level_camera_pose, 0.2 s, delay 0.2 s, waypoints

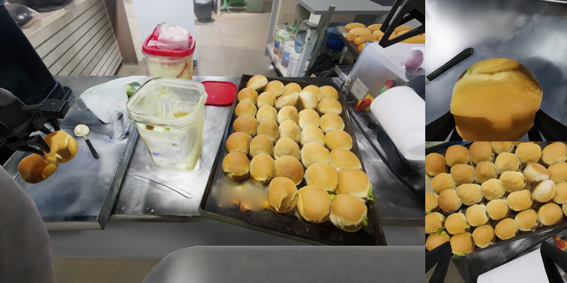R 356 153 458, -36 91 21, 50 0 86, 89. L -403 385 365, 26 97 4, 11 1 -99, 56. Base. Camera 500, 0 71 70, 100 0 0
R589538364464591521550500586089 L399596341526597504511501401056 B500500500

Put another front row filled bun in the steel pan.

R589538364464591521551500586089 L397603341527596504517500401053
